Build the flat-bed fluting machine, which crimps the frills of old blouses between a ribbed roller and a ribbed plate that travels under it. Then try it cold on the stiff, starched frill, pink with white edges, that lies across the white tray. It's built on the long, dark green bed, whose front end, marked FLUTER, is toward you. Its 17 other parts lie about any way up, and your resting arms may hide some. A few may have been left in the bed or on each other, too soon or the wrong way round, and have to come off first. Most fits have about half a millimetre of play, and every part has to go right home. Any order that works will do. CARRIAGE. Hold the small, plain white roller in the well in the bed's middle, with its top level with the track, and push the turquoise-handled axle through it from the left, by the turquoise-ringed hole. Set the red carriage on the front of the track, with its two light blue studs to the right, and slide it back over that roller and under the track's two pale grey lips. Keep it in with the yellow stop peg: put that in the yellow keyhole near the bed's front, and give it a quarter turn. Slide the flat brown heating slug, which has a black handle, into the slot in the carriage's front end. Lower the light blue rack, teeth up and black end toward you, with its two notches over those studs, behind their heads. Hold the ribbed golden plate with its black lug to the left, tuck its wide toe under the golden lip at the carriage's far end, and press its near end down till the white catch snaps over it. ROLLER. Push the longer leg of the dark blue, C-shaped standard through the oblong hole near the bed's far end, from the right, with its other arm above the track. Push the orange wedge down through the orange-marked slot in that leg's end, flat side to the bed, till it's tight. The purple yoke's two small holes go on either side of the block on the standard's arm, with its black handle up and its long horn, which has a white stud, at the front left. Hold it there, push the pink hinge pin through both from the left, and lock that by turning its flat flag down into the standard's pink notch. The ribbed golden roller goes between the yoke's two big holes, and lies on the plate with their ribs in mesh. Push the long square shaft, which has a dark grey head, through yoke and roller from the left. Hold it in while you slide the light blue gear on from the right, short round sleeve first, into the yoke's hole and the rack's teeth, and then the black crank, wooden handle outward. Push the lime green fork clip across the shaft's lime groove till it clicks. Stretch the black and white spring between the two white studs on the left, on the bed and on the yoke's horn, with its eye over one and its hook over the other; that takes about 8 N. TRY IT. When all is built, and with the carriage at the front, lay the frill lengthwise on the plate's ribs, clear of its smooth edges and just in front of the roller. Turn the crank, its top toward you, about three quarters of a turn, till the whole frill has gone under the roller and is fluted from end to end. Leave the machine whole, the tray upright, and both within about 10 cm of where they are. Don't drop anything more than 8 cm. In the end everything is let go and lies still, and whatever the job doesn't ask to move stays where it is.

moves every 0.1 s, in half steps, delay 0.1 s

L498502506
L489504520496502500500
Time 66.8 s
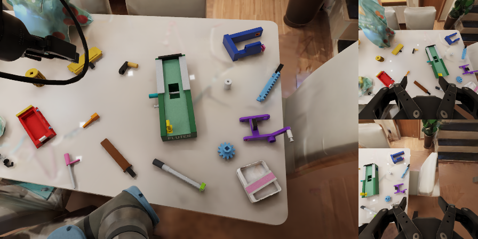C562 R603589306509589546598499483087 L427588340510588547598498482088

L478510543492502500500
L467518567486504501500
L462532590484504501500
L459548612480506503500
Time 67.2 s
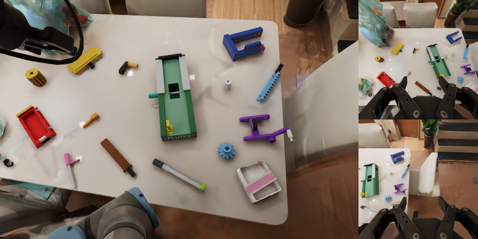C562 R603589306509589546598499483087 L423590349511590541598497480088

L458570632478506503500
L463592647474508505500
L471616655474510505500
L483638659474510507500
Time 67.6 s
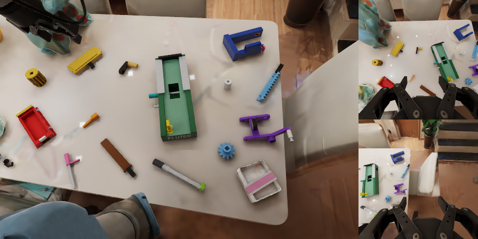C562 R603589306509589546598499483087 L416601369511595529597496477088

L495662658474510509500
L507678650473510511500
L520690637475512511500
L527694617477510511500
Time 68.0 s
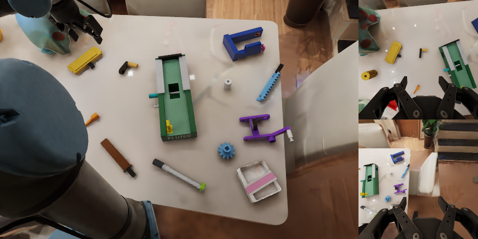C562 R603589306509589546598499483087 L415633400506599510596497471088

L534690598479510511500
L535674578482508509500
L533650558486508507500
L528616539490506506500
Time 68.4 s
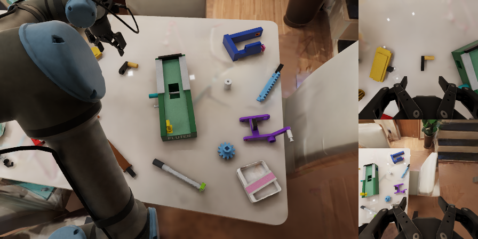C562 R603589306509589546598499483087 L421666417500600497594499465088

L519572523494504504500
L508532510
L502508504
hold
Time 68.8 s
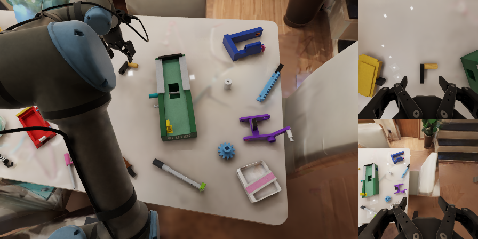C562 R603589306509589546598499483087 L424678421498600494593499463088

hold
hold
L500512500500500502460
L500524498500502500460
L500526496500502500460
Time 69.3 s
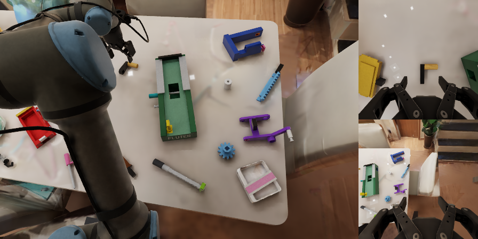C562 R603589306509589546598499483087 L424678421498600494593500463087

L500528496500500500462
L498528496500500500477
L498524498500500500487
L500520498
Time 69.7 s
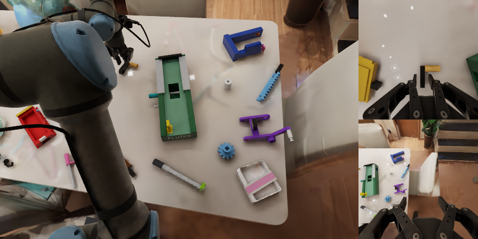C562 R603589306509589546598499483087 L424683420497600494593500463037

L498520498
L498522496
L498514498
L498506498
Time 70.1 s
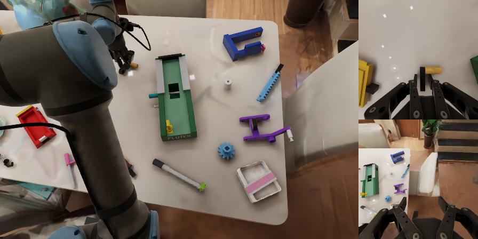C562 R603589306509589546598499483087 L424686420498600494593500462034

L498502498498500500466
L498500500500500500466
L498500500500500500466
L498502500500500500481
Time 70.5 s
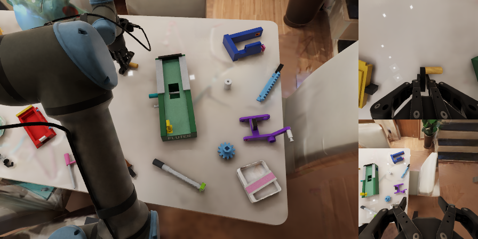C562 R603589306509589546598499483087 L424687420498600494593500462019

L500502498500500500485
L500502498498500500485
L500500498500498500485
hold
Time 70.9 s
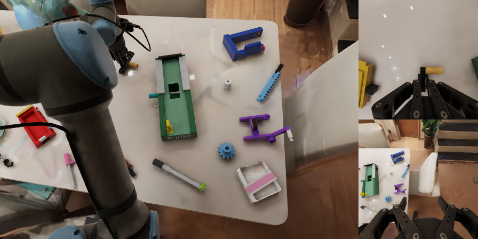C562 R603589306509589546598499483087 L424687420498600494593500462015

hold
hold
hold
L500488498
L500476498
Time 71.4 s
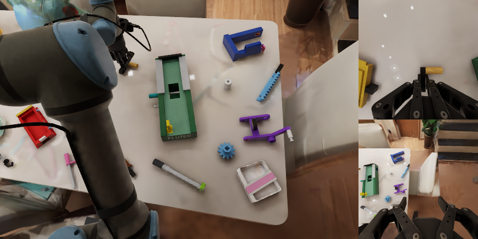C562 R603589306509589546598499483087 L424687420498600494593500463015

L500466500
L498460504
L498462502
L500462502
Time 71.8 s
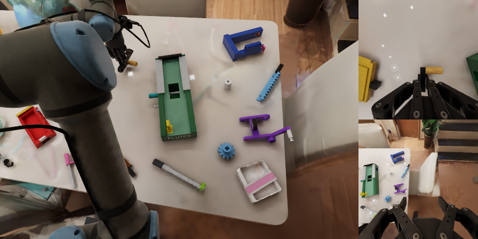C562 R603589306509589546598499483087 L424683420498600494593500463015

L500474502
L500486504
L500494502
L500494502
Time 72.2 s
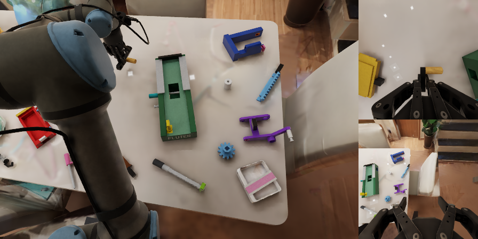C562 R603589306509589546598499483087 L423679420498600494593500463015

L500496502
L500496502
L500496502
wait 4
L526482493
L587440470500492500490
L667386435500484500490
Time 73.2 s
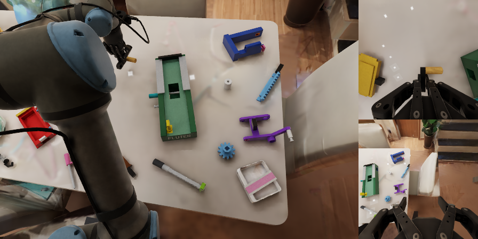C562 R603589306509589546598499483087 L426677419498600494593500464015

L721352394502478500490
L726346368502478498490
L692366364502480498490
L627410400500486500490
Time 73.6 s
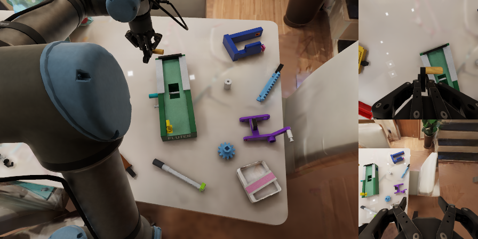C562 R603589306509589546598499483087 L458655404498600495597500474015

L558460449500494500490
L515492485
hold
hold
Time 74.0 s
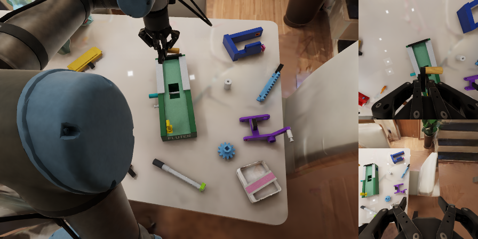C562 R603589306509589546598499483087 L474643391499600495598500479015

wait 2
L514514497500498500490
L555544486500494500490
L612586467500488500490
L661622441498484500490
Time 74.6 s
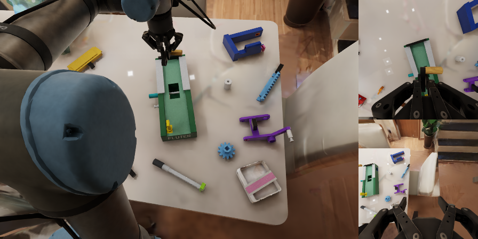C562 R603589306509589546598499483087 L479647390499600496598500482015

L684642414498482500490
L685646394498482500490
L665636383498484500490
L629612394498486500490
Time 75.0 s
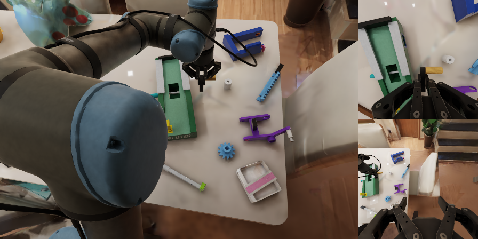C562 R603589306509589546598499483087 L510671375500600495600500493015

L581574424498492502490
L538536464
L510512490
hold
